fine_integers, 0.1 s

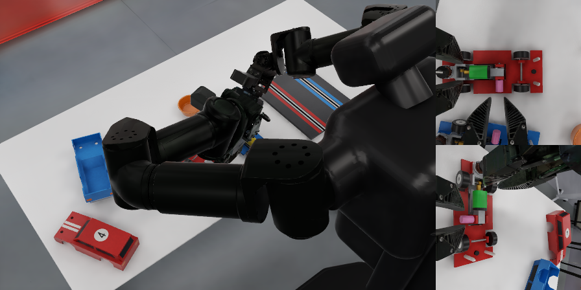R 442 44 50, -18 75 -63, 96 27 4, 21. L 370 79 70, 16 4 -99, 26 -96 0, 25. Camera -280 566 1170, 51 -36 -78, -59 -81 -1
44237,4439,4955,-14080,-18976,-7167,2136,37036,7916,6968,-30815,-4132,-2539,2549

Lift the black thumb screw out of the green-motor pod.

44388,4314,4989,-14164,-18960,-7197,2161,35848,7599,7668,-30968,-4296,-1812,2380
